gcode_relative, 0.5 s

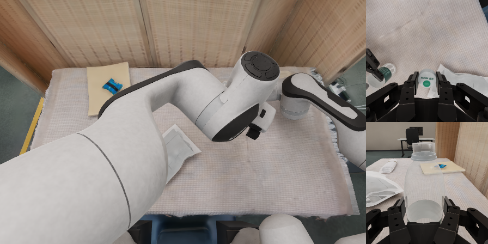R 576 -172 132, 2 97 -26, 100 -2 0, 56. L 378 -141 265, 3 1 -100, -86 51 -3, 28. Camera 144 -14 873, 39 2 -92, 0 -100 -2

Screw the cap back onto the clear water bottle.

T1 G91 G1 X0.0 Y0.0 Z0.0 A0.0 B0.0 C0.0 S16.2
T2 G91 G1 X53.0 Y-4.3 Z-2.8 A0.1 B0.0 C-0.1 S0.0
